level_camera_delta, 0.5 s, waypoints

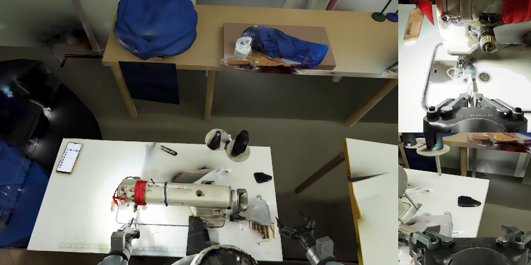R 386 1070 220, -20 59 78, 97 1 24, 103. L -252 1177 218, 2 72 70, 100 -1 -3, 11. Camera 1199, 2 87 49, 100 -2 0

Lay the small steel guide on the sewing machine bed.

L500510504500501500489
